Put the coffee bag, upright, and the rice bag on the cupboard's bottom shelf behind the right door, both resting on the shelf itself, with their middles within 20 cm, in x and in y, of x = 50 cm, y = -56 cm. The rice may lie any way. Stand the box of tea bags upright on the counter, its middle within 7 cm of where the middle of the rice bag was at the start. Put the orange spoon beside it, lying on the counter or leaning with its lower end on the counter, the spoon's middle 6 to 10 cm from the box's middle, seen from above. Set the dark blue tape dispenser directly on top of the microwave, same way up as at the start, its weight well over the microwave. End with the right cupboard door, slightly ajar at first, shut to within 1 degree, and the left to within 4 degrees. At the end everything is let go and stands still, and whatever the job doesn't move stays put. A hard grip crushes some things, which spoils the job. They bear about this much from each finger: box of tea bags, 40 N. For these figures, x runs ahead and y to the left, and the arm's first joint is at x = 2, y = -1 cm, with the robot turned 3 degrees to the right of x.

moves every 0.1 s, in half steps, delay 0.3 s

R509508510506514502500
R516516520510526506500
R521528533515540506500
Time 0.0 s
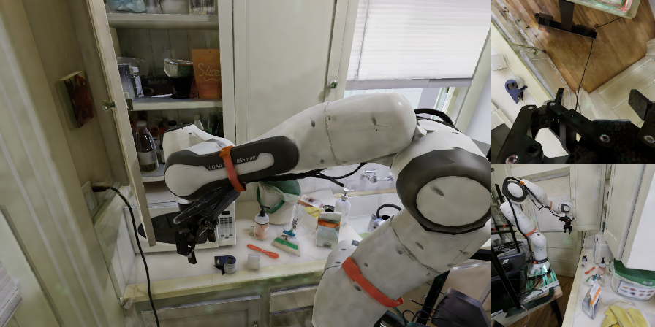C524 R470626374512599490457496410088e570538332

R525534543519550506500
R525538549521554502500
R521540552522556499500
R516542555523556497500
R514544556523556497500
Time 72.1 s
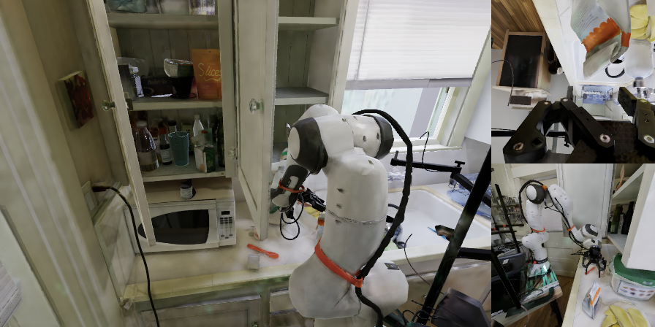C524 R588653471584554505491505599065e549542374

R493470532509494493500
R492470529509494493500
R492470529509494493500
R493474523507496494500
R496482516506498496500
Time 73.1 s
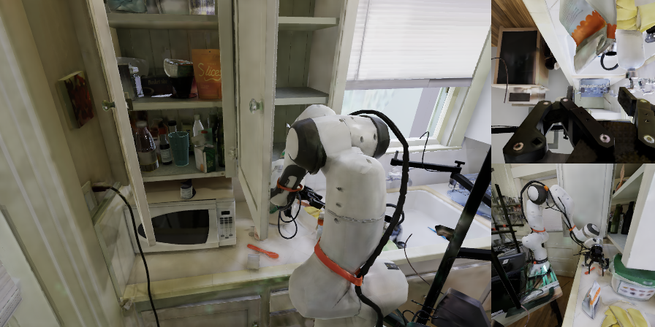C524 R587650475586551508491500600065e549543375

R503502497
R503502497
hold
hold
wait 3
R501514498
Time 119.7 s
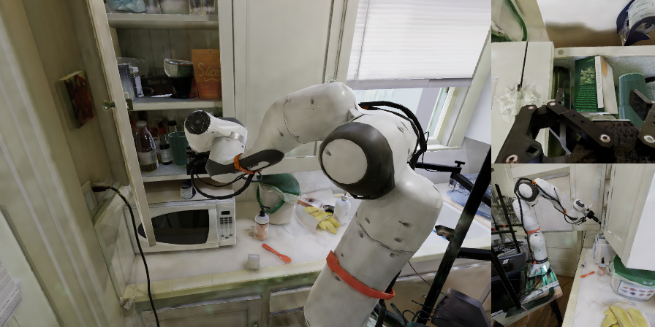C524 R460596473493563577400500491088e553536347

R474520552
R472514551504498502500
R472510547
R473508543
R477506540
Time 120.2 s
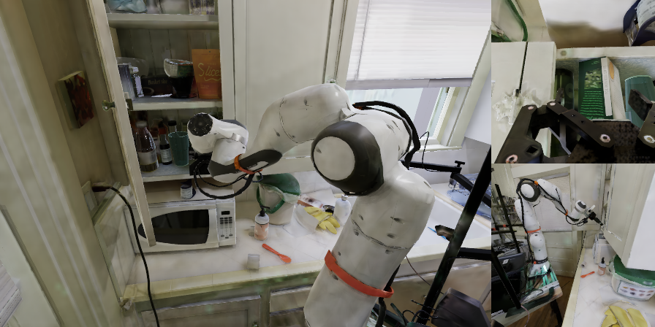C524 R461599477494564577400501491088e551536350

R477506540
R477506538
R477506538
R478504532
R479502528
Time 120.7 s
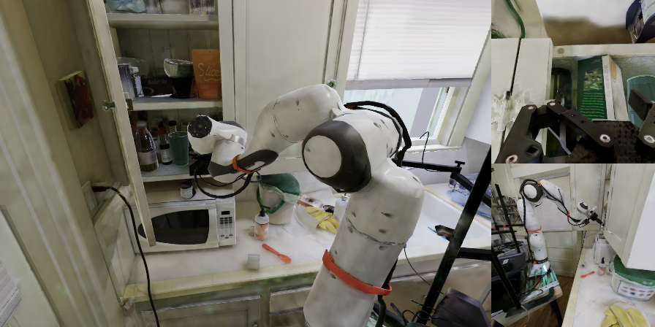C524 R460601482494563578400500491088e548537353

R479500524
R481500520
R484500517
R488502512
R493502506
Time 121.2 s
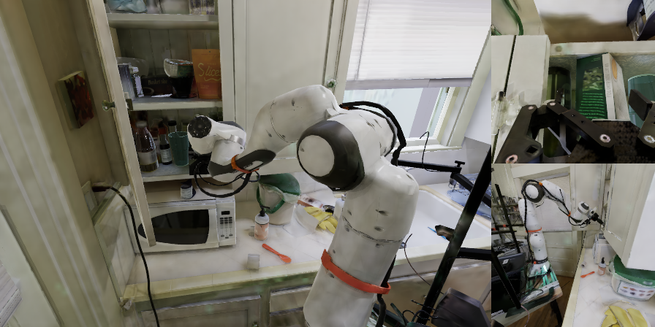C524 R459601484493563578400500491088e546537355

R497500501
hold
R503498497
R503498497
R503498497
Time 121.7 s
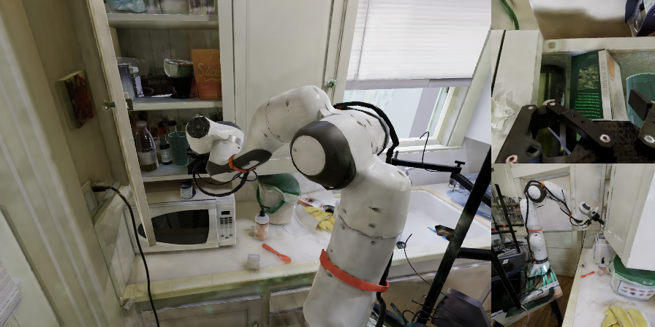C524 R457602486493562578400500491088e544538357

R502498496
R502498496
R502498496
R502498496
R502498496
R502498496
R502498496
R502500496
R502500496
R502502496
R502502496
R502504496
R502504496
R501504498
R498504499
R494504504
R492506510
R489506515
R490506520
R487506525
R487506531
R487506531
R488504530
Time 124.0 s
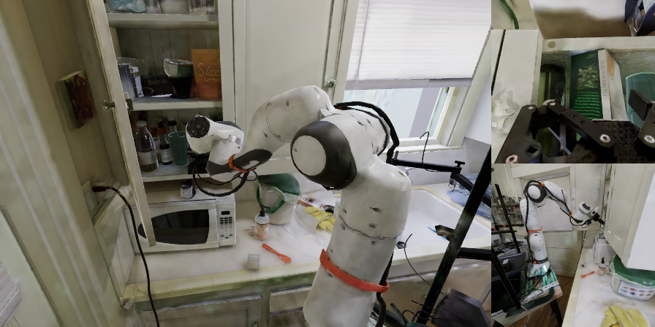C524 R456602486492562578400500490088e544538357

R487502527
R487502525
R488502523
R490502520
R490502513
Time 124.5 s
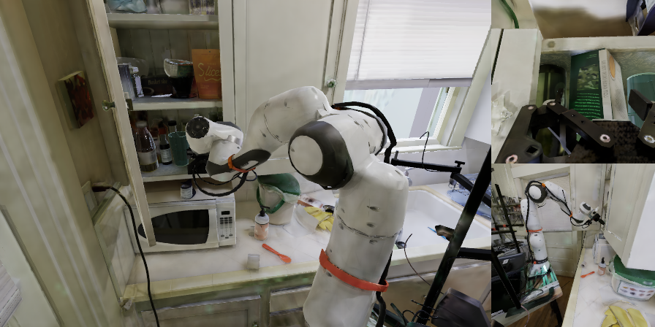C524 R456602487493562578400500491088e543538358

R493502506
hold
hold
R502498494
R502498494
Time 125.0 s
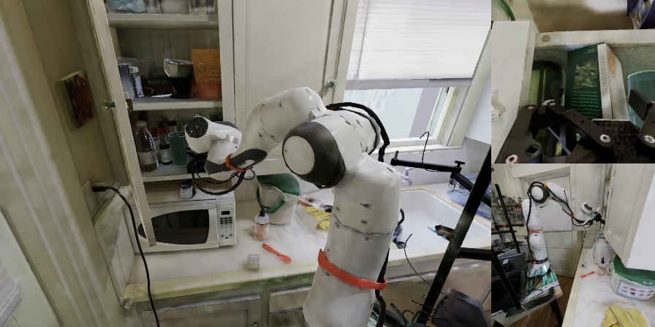C524 R455602490493562578400500491088e541539360

R502500494
R502498494
R502498494
R502498494
R502498494
R502498494
R502500494
R502500494
R502502494
R503502497
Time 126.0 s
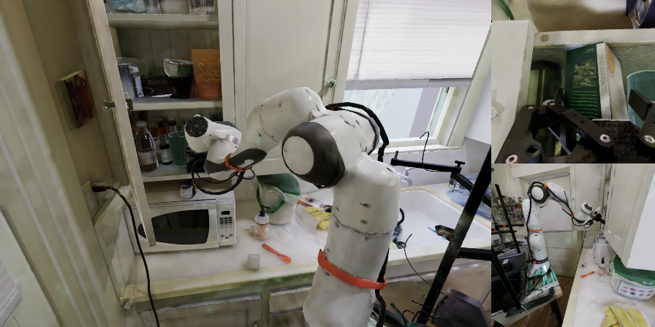C524 R454602491493562578400500491088e541539360

R503504497
R505504498
R503502497
R503500499500502500460
R501500498500502500460
R500500500500502500460
R500502500501502498460
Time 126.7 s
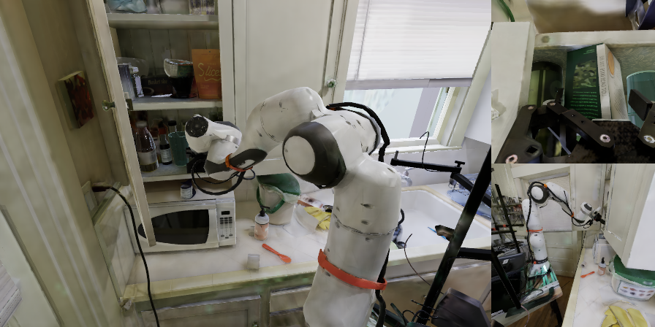C524 R455602490492562578400500490087e541539360

R502502501501502498460
R503504503501502498460
R503504503500502500460
R503504503500502500460
R503504503500502500460
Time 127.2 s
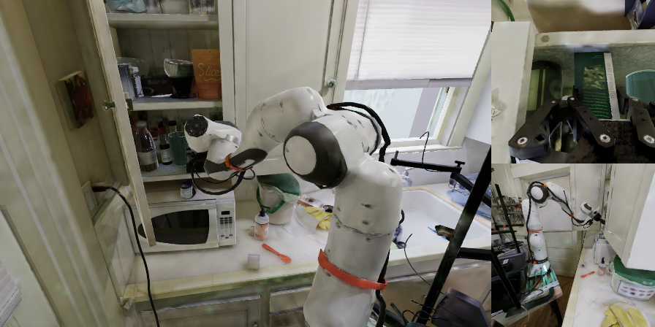C524 R454602490492562578400500490051e542539359

R503504503
R501504503
R501504503
R501504503
R501490503
R501474503
R501470503
R497464503
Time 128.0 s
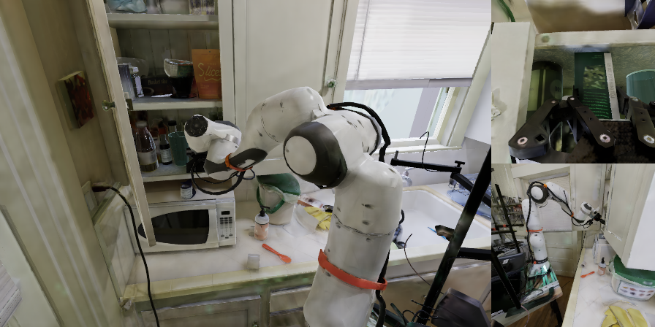C524 R455602490493562578400500491051e542539359

R491464501
R489466500
R487470499
R487472499
R487472499
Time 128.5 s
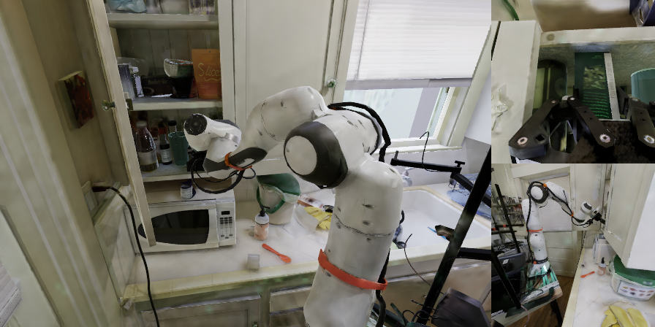C524 R456601490495563578400500493051e542539359

R489472500
R489476500
R494484500
R496492500
hold
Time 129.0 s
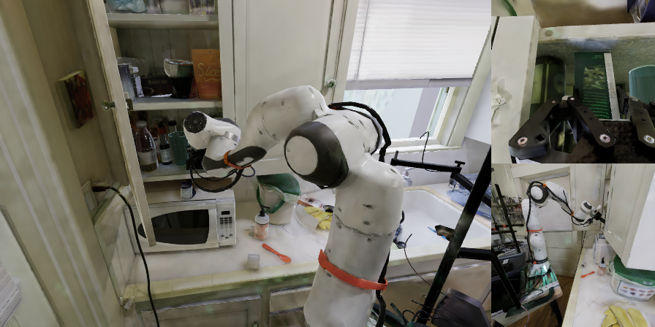C524 R455599490494562578400500492051e542539359

hold
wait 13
R507504479503502499490
R512502457
R521502431505506498490
R532498407508510497490
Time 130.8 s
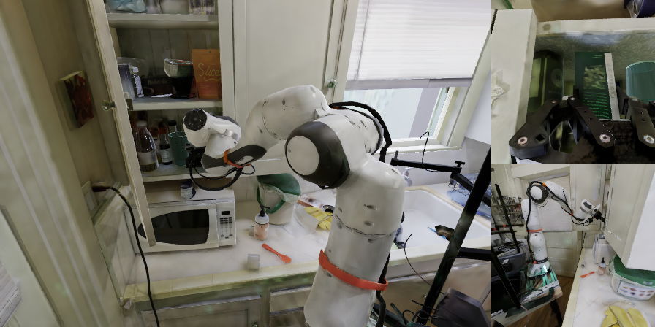C524 R455597490493562578400500491051e543538358

R545494393510514496490
R552492387510514496490
R560494388510516496490
R566498393510516496490
R573506398510518496490
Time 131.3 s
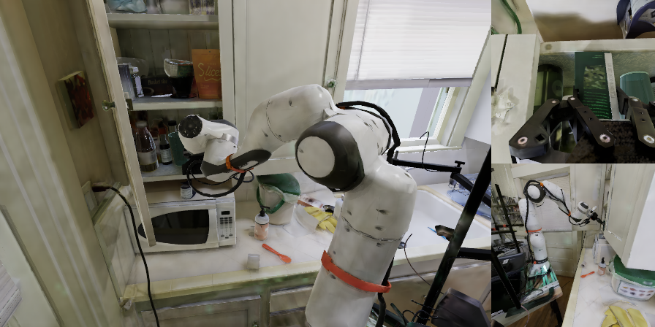C524 R455599479496562579400501494050e546537354

R579512405512520496490
R586518415512522496490
R589522422512524496490
R594528435510524496490
R597530445510524496490
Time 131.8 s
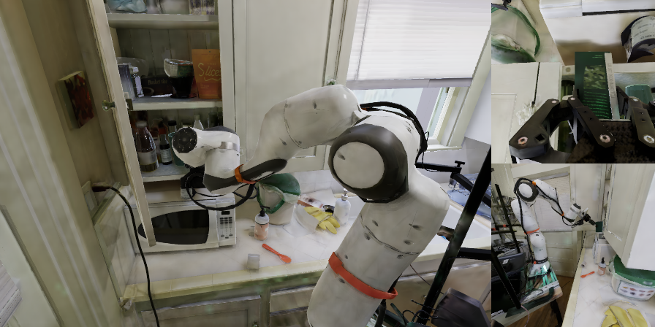C524 R464603461505560580400503504050e556536344

R598534459510524498490e536506450
R599536466512524498490e530506454
R601538477512526498490
R604540485510526496490
R601542492510526496490
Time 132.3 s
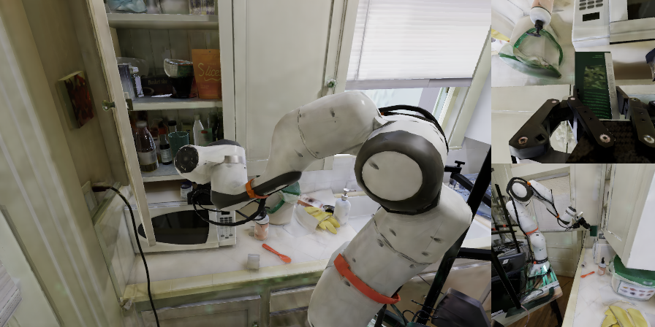C524 R476611452516560578401505516050e562536339

R599542496510524496490
R598542500510524498490
R595542501510522498490
R594544505510522498490
R592546508510522498490
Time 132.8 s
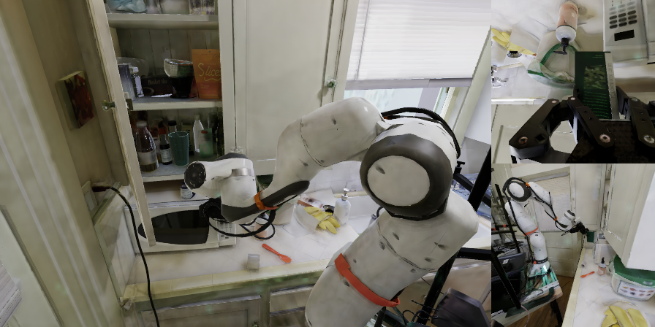C524 R491623449528561574405506531050e563537336

R590550512510522498490
R587554515508522497490
R583560520507520499490
R579562523507520499490
R574566525506518500490
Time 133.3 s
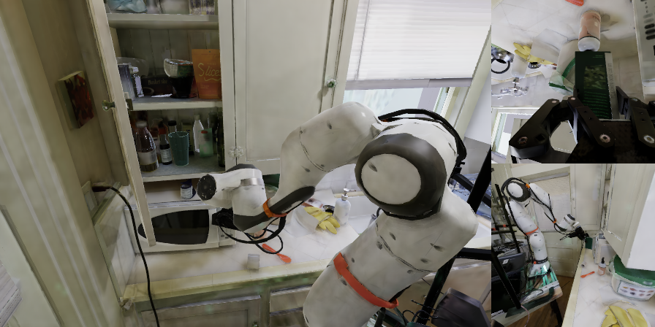C524 R507635449538562569411506544050e562537337

R569568527506518500490
R566572530506516502490
R565574532506516502490
R563576535506514502490
R561576534504514502490
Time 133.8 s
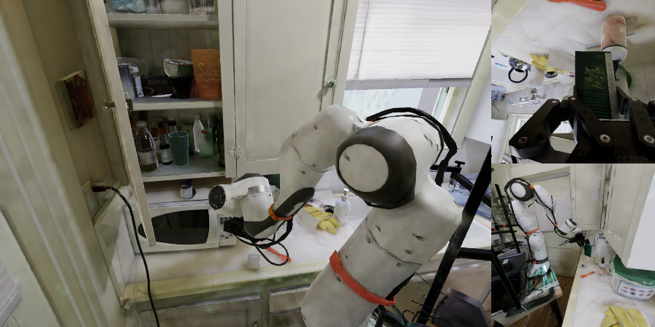C524 R519648452547562563417506555050e557536343

R558576537504514502490
R554576542505512504490
R550576547505512504490
R548578551505512504490
R548580551505512504490
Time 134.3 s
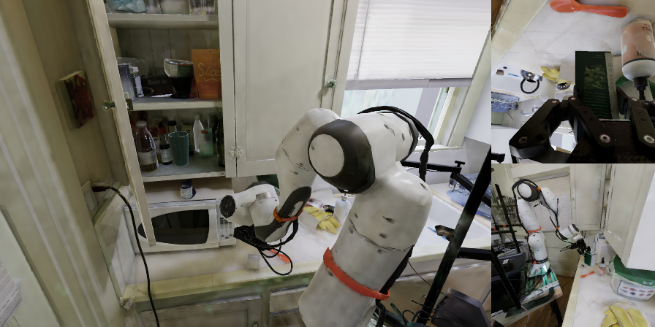C524 R529661455551564558422506562050e551537352

R546582552503512503490
R542580550503510503490
R537572546503508503490
R530562541505506504490
R521540533505504504490
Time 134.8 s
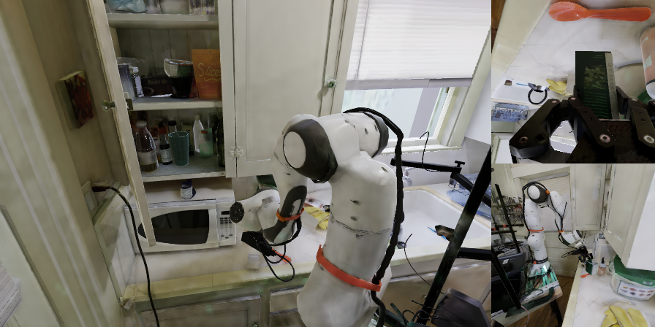C524 R539677461555566552428504570050e543540366

R514532528505502504490
R511526524
R511526520
R512524518
R509520515504500502490
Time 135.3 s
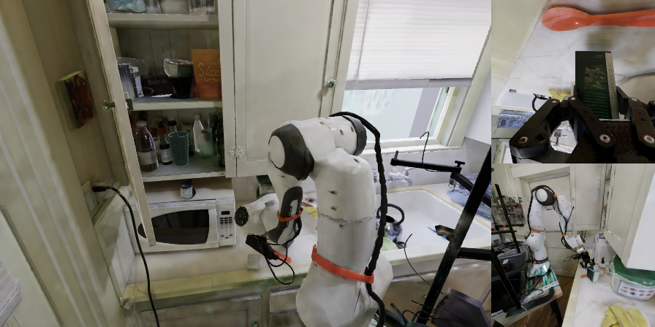C524 R543685465556566550431504573050e538544375

R506518516
R503518514
R504518512
R504516510
R502512510
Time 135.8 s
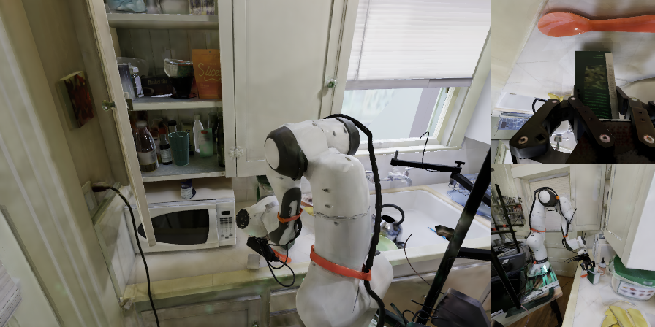C524 R544689466556567549432504573050e536547378

R503512508
R503510508
R503510508
R504510506
R504510506
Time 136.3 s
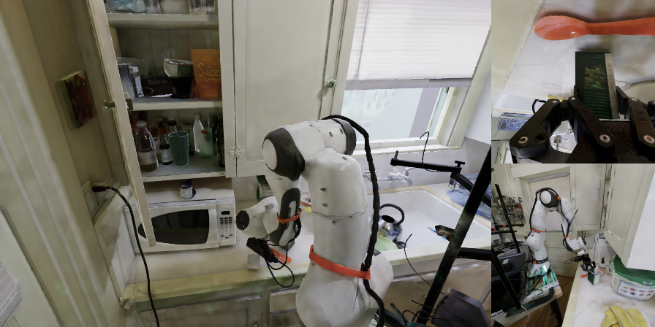C524 R544691466556566549432503573049e535548380

R504510506
R505508504
R503506503
R502504501
hold
hold
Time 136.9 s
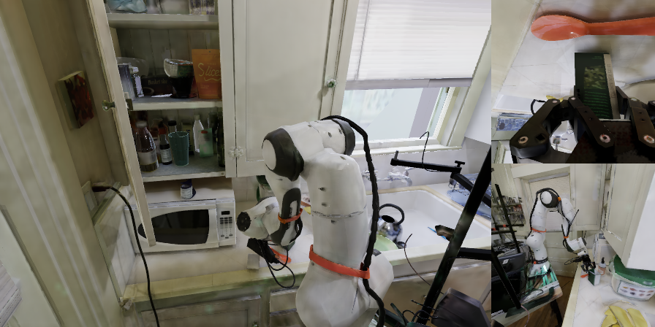C524 R545692467556566551431502573049e535548381

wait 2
R495498496
R492496492
R488498488
R483498484
R484498482
R482500481
R484500480
R486500481
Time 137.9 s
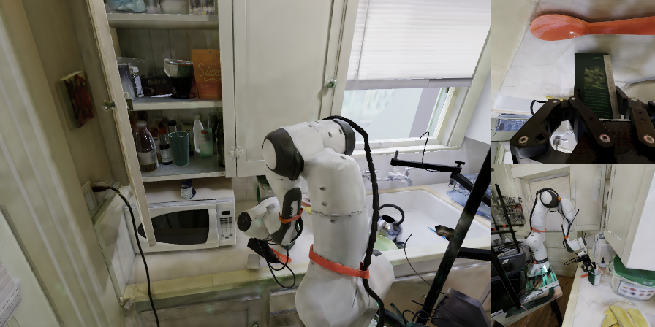C524 R545692467555566551431502573049e536548381

R488500482
R488500482
R488500482
R488500482
R488500482
R488500482
R488500482
R488500482500502500532
R488500482500502500532
R487498479500500500532
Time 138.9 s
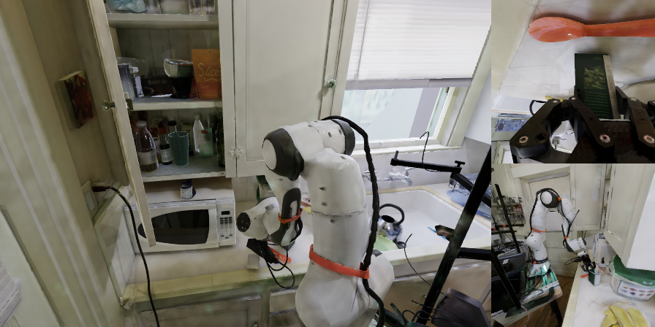C524 R544692467555566551431501572048e535548381

R491494481500502500524
R486478477500502500514
R481464473500502500505
R465442455
R452418439
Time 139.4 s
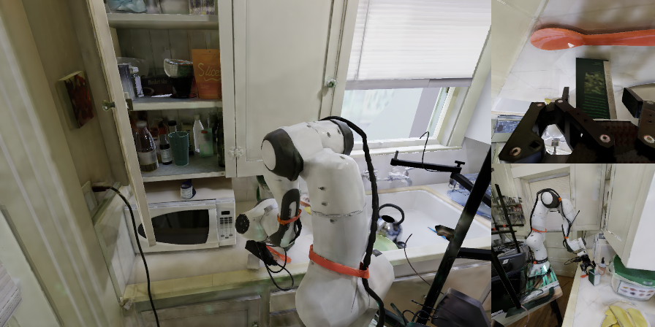C524 R542693466554566551431501572081e535548380

R443396420500496496500
R437382406500494494500
R435372390500490494500
R437370382500490496500
R463398407500492496500
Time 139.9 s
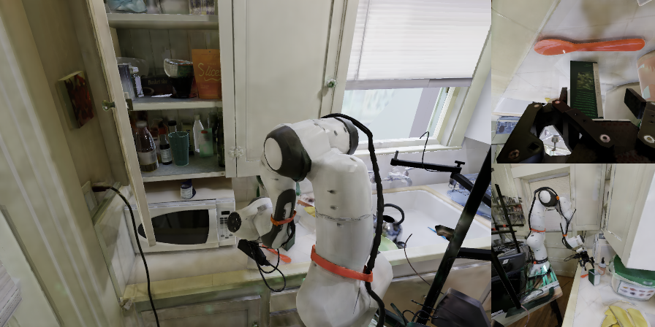C524 R533687460553567551430500572080e536545374

R466398405498492495500
R466398401498492495500
R451390388496490494500
R440382379497488497500
R439380377497486497500
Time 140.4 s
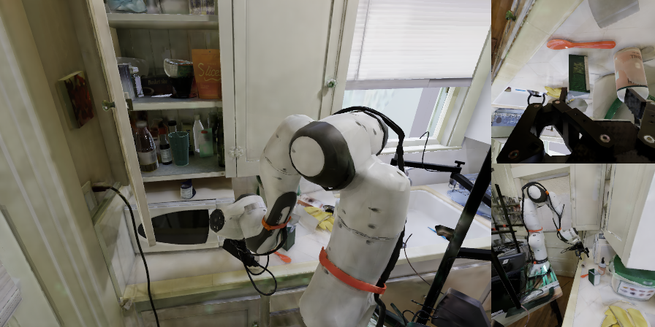C524 R518669444550567555426500567080e546538353

R443380376497486497500
R445384377495486496500
R446388380495486496500
R443388383493486497500
R439388388493486497500
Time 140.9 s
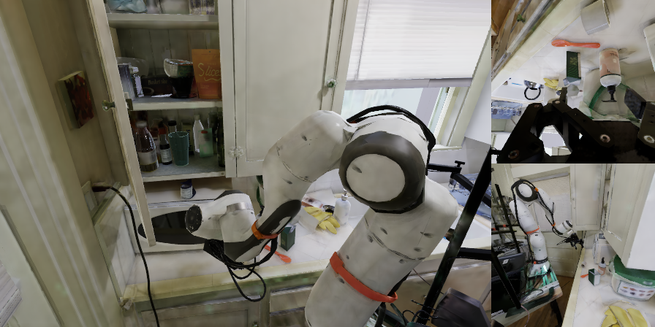C524 R504652427546566559421500561080e556536339

R434390390492486499500
R431392391492484499500
R428394394490484498500
R428394394489482500500
R426394397487480499508
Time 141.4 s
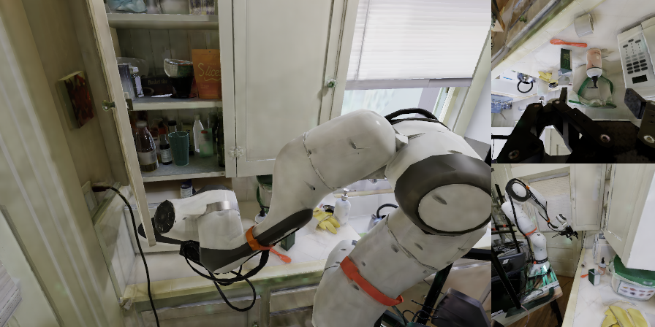C524 R489633408539566564415499553080e567538331

R423394398487480501508
R423394400487478501506
R420396401486476503500
R417398404486474503500
R413400407486474503500
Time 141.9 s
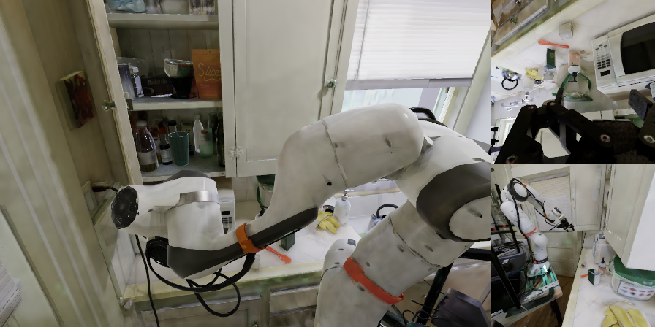C524 R471614391527568568409496541088e569538329

R410402410484472502500
R407402411483470504500
R405404412483468504500
R402402413482466506500
R430432434484474502500
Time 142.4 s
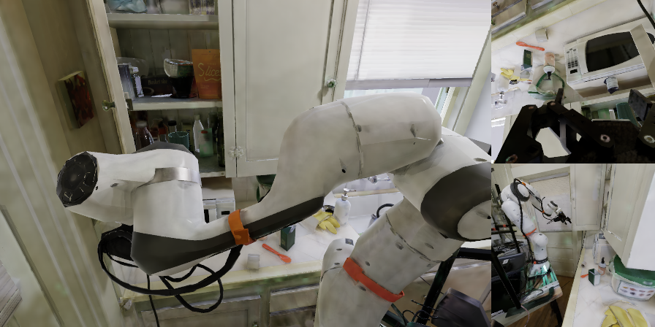C524 R453594376509571570403489523088e568538330

R459460452486484498500
R484486471489492495500
R498498480490494494500
R504500480492496494500
R509498480492496494500
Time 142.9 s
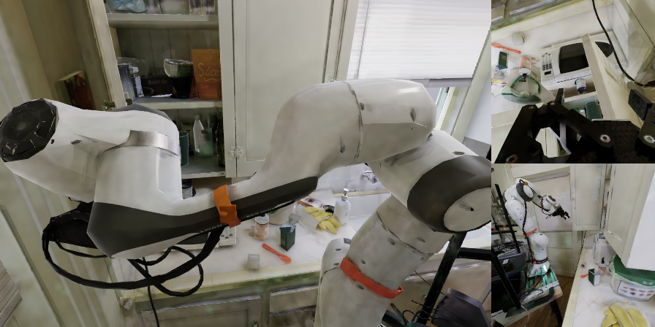C524 R438580366494573568402484509088e563537332

R510496480492496494500
R510496482493496495500
R511496489495498496500
R510498498
R510498502
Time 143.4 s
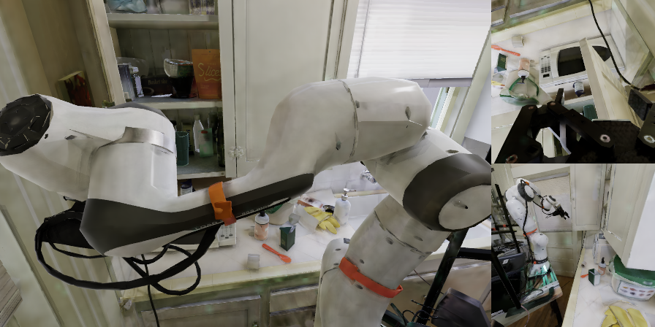C524 R437581364494575566401485507088e561537332

R507500505
R506500502
hold
hold
hold
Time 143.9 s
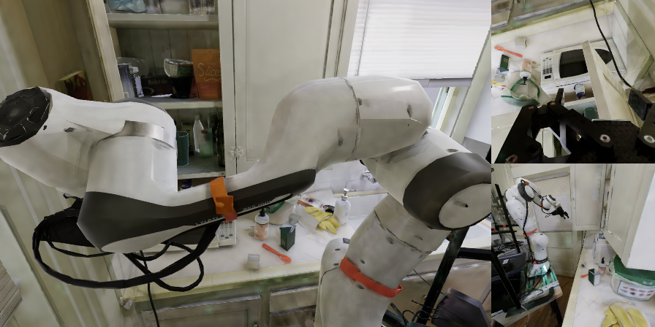C524 R438580364495577564401487507088e562537333

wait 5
R497502512
R493502521
R484500543500502500500
R474498563
R469496578500502500500
R464496587503502499500
R476494577
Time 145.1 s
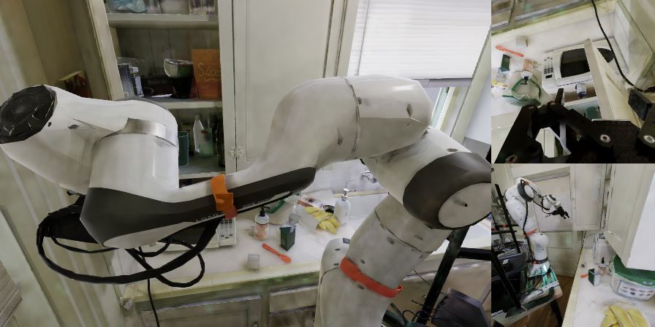C524 R439580366496577564401488508088e562537333

R489490567504502500500
R507488555
R524486551506502500500
R543484557507504499500
R562484565506506496500
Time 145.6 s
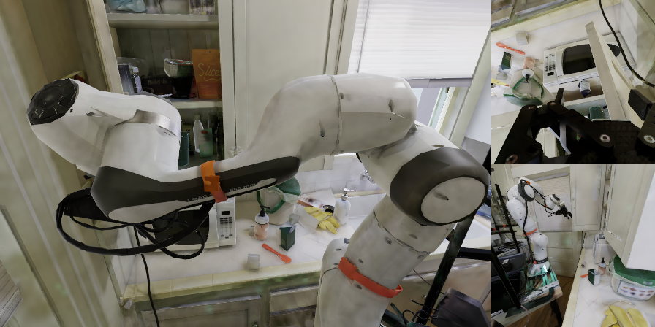C524 R439581378499578562401489512088e561537334

R573484574506510496500
R580486577507512494500
R581486580507512494500
R580488579505512493500
R576488582507512494500
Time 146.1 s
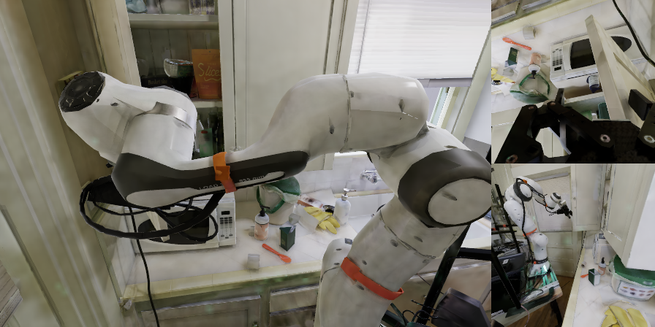C524 R447579386503579562402491516088e565537334

R574486583507512494500
R569486588507512494500
R568486591507512494500
R565486594509510495500
R561486597509510495500
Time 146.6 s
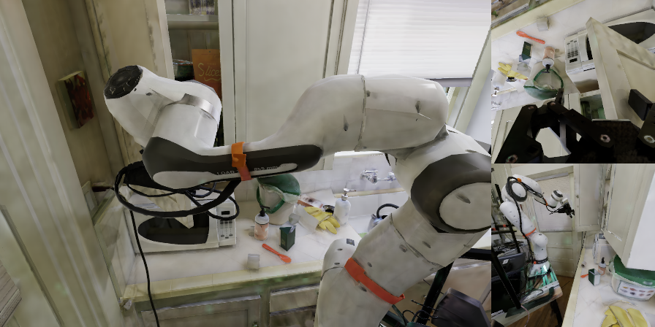C524 R462578400510579560403494524088e572538332

R556486599509510495500
R549486601508510497500
R541486604510508498500e485498494
R536486606510508498500e480496496
R532486611510508498500
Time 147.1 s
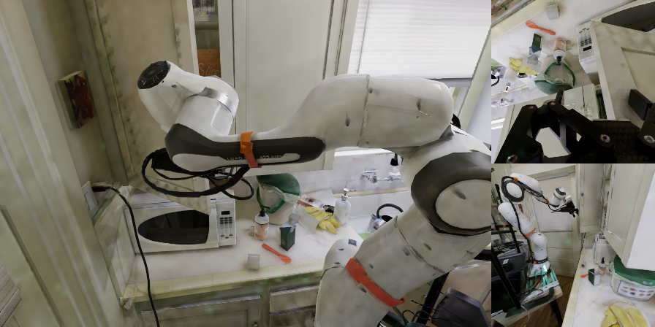C524 R473577414516580558405497531088e574539332

R526488613510508498500
R518488616510508498500
R512488620510508498500
R507484622510508498500
R502484624510508498500
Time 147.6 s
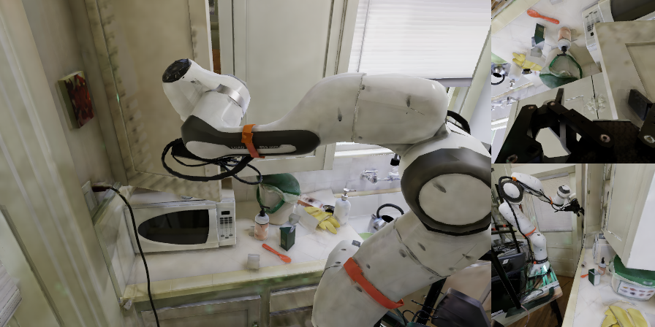C524 R481577429520579557407496537088e573539332

R497482627510508498500
R494482628510508498500
R489482630510506498500
R486482626512506498500
R484482604510504498500
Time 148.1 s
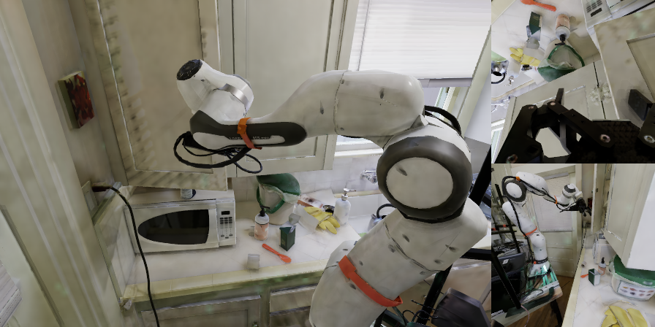C524 R485577446522579557410494543088e567537336

R483484593510504496500
R482482584510502496500
R482482579510502498500
R485484567510502498500
R484486563508500497500
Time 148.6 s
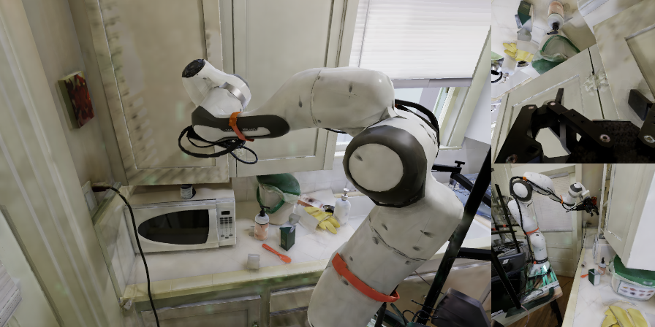C524 R485576461523579557412492546088e560536343

R485486557508500497500
R485486550508500497500
R486488548508500497500
R486488548508500497500
R486490548508500497500
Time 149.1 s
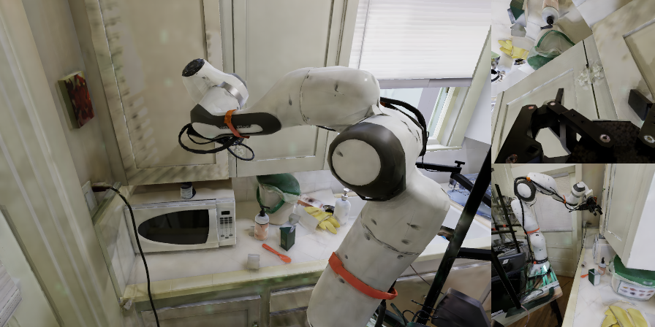C524 R484576468523578558413491548088e556536346

R485490550508500497500
R485490550508500497500
R487490547508498497500
R487490540508498497500
R490490535506498496500
